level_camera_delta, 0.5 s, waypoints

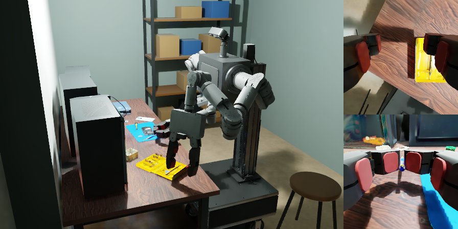R -108 788 1795, -85 18 -50, -50 4 86, 2. L 47 773 1337, -12 97 -20, -75 4 66, 106. Camera 852, 0 34 94, 100 0 0

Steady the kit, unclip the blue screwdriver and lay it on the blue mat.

R487517570496508515498 L500500500500500500500
